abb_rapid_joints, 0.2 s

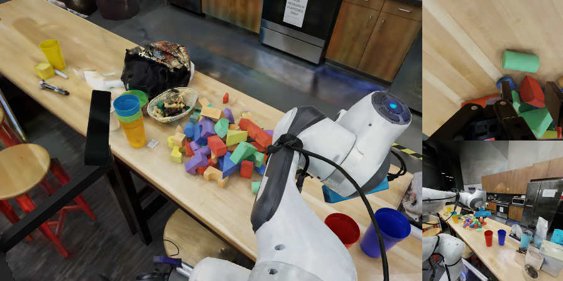R joints 3 -53 -15 -151 5 111 -50, 331 -25 237, 21 25 -95, -67 74 4, 35. Camera -196 -18 871, 61 31 -73, 44 -90 -1
MoveAbsJ [2.7,-53.4,-14.8,-151.2,5.2,110.6,-50.4], vmax, fine, tool0;
g_MoveTo 34.6;

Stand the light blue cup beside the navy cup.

MoveAbsJ [8.2,-49.5,-5.0,-150.2,9.5,114.9,-41.2], vmax, fine, tool0;
g_MoveTo 34.9;
